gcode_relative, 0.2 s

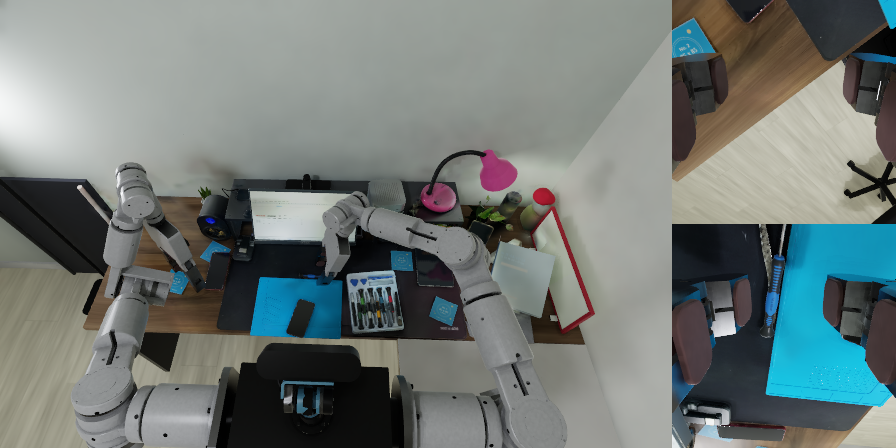R 541 28 68, -2 27 -96, -99 -10 -1, 68. L 436 449 219, -10 -1 -99, -64 -76 7, 102. Camera -104 -39 1334, 57 1 -82, 3 -100 1

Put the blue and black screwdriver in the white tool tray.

T1 G91 G1 X2.8 Y4.2 Z-2.7 A0.4 B0.4 C-1.8 S68.0
